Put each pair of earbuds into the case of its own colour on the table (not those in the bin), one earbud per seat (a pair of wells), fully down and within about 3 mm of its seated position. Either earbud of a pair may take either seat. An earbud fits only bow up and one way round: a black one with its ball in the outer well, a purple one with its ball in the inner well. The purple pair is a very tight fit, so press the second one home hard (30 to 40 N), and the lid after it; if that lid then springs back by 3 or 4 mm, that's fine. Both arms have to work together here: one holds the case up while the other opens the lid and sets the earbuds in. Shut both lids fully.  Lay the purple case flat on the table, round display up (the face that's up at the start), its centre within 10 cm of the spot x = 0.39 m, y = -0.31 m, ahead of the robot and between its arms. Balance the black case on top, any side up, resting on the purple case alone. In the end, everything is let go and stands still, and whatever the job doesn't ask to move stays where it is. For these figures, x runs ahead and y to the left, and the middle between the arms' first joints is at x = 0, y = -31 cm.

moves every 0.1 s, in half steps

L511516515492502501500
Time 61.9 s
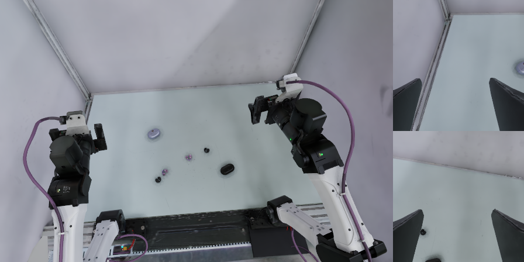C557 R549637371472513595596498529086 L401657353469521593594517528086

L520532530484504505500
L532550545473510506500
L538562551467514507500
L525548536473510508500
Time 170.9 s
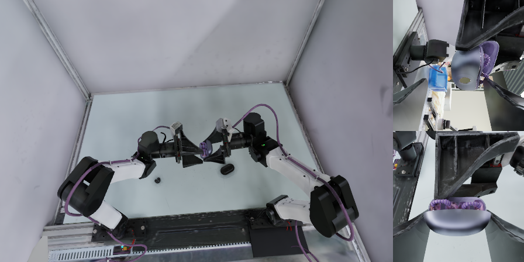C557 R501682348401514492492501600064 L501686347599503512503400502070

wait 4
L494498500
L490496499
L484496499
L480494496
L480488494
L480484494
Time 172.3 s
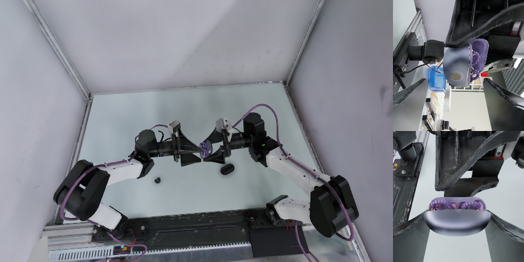C557 R501682348401514492492501600064 L499684347599503513503400502070

L489488493
L488490495
L488488495
L488488495
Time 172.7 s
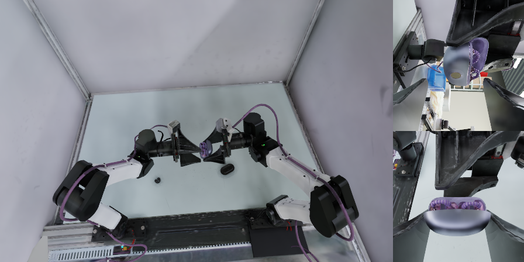C557 R501682348401514492492501600064 L499683347599504513503400503070

L492488495
L496494496
hold
hold
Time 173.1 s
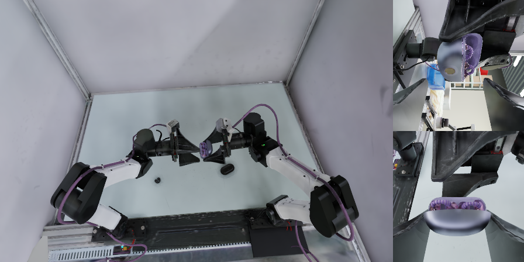C557 R501682348401514492492501600064 L498682346599503512503400502070

hold
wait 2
L505498512512500503500
L510494521520500504500
L510494521520500504500
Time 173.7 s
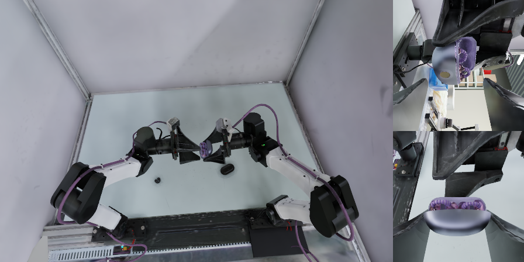C557 R501682348401514492492501600064 L499680348599502512503400496070

L515504517522500504500
L515518513518502505500
L519520514519502508500
L521518512518502505500
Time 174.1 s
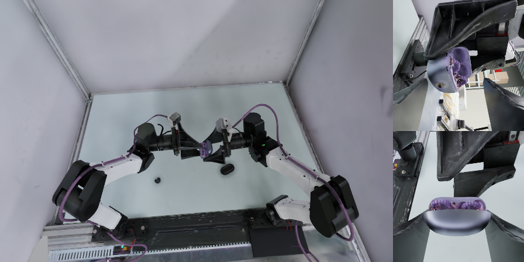C557 R501682348401514492492501600064 L500679350599502512504401485070

L521516508518502505500
L524518506516502505500
L524516502512502505500
L520516502508502505500
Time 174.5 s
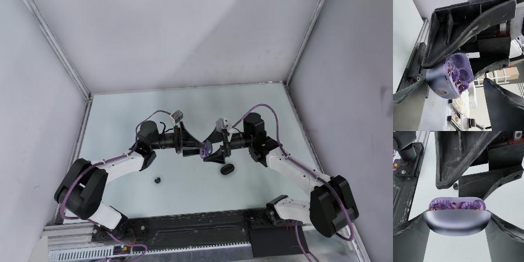C557 R501682348401514492492500600064 L502679351599502510504403477070

L514516501
L512516503
L512516503
L512516503
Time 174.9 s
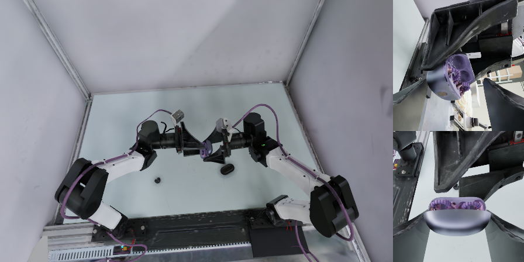C557 R501682348401514492492500600064 L503679351600503509505403475070

L510514503
L506508502
hold
hold
